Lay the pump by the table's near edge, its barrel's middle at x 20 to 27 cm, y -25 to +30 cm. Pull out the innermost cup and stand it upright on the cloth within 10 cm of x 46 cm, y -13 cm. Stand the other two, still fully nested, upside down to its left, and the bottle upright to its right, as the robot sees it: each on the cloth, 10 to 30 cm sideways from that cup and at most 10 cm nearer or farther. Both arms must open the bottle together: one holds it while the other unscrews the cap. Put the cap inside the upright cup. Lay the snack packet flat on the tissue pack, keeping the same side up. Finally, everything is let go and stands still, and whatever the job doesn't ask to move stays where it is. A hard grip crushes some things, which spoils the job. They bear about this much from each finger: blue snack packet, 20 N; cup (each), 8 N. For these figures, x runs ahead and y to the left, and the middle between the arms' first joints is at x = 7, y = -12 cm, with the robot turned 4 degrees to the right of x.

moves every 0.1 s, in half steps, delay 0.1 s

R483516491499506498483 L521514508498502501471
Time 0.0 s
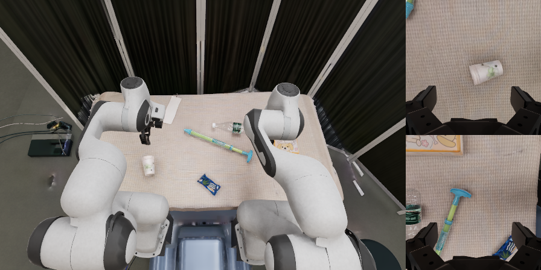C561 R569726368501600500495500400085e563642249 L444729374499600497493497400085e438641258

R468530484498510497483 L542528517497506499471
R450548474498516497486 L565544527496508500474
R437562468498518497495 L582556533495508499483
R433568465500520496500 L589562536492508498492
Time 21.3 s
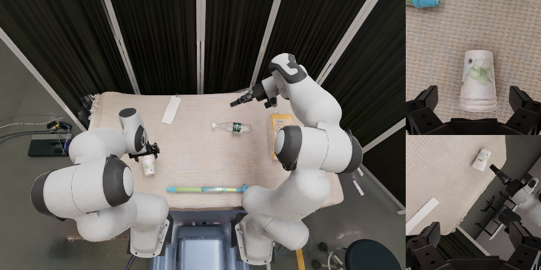C561 R536724412414548484470427439080e578641315 L433775363505598482402502480082e434634286

R483488507499496510500 L484504493
R483488507501496509500 L486502492
R486490508500498507500 L489502493
R491494505 L494502494
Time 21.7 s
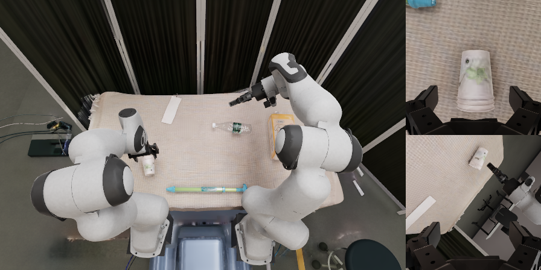C561 R534723413412545483473426439080e579641316 L432775363504598482402500481082e434634286

L498500497
hold
hold
hold
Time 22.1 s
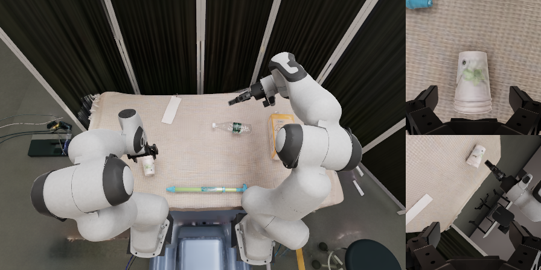C561 R534722413412544483475425439080e579642317 L431775363504598482402500481082e434634286

hold
hold
hold
hold
hold
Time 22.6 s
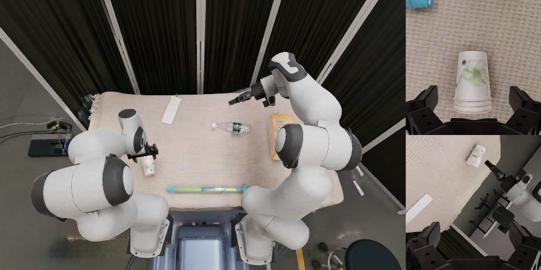C561 R534722413412544483475425439080e579642317 L431775363503598482402500481082e434634286

hold
L503520489503500501500
L507542480505500501500
L508568470507500500500
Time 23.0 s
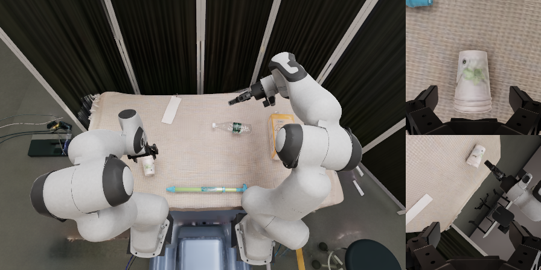C561 R534722413412544483475425439080e579642317 L432777362503599484402500480082e434634287

L507584468505500501500
L503586473504500502500
L499566482
L497560490
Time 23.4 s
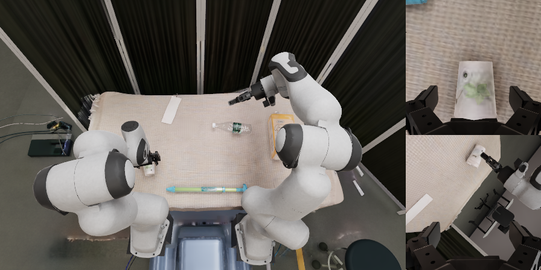C561 R534722413412544483475425439080e579642317 L433787357503599489402501480082e435634293

L496554498498500501500
L497550499
L501548497498502501500
L501544497
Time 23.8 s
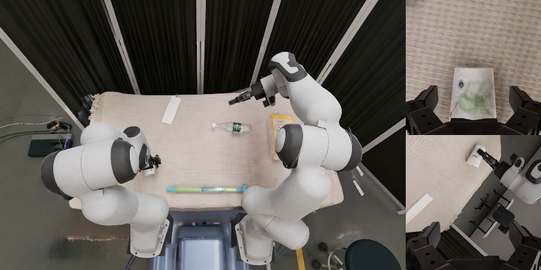C561 R534722413412544483475425439080e579641317 L433792357502599490402500479082e436634301

L500534500
L499530498497504499500
L498530501
L498530501500502500500
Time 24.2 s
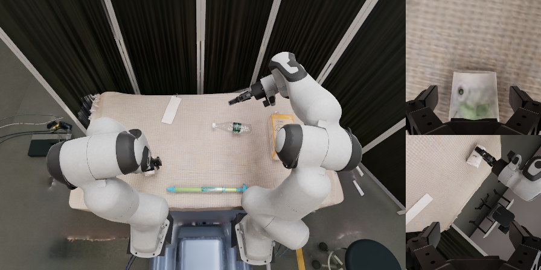C561 R534722413412544483475425439080e579641317 L433795357502600491402500479082e437635307

L499532498
L498530497
L498526492496506500500
L500522493496506500500
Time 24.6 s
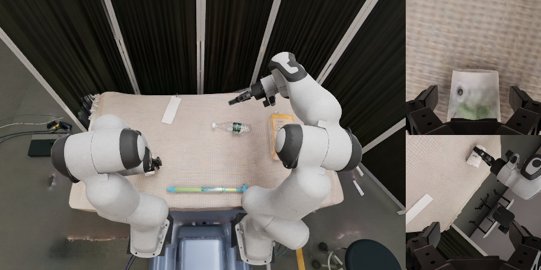C561 R534722413412544483475425439080e579641317 L433797357502600492402500478082e438636310

L500516496496506500500
L502514496496504500500
L502514496
L502512499
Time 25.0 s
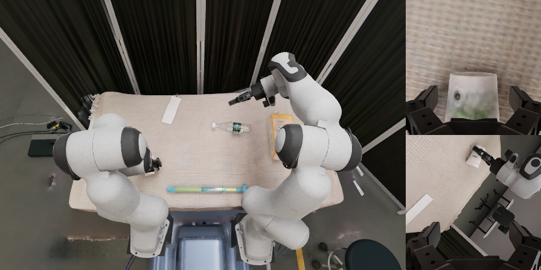C561 R534722413412544483475425439080e579641317 L433798356502600491402500479082e438636312

L500508504
L500504507
L498502508
L499500505
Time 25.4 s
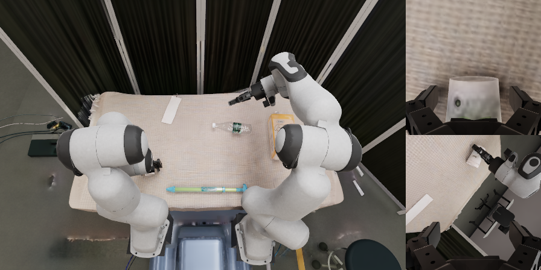C561 R534722413412544483475425439080e579641317 L433800356502599490402500480082e439637314

hold
hold
hold
hold
L500498500500500500470
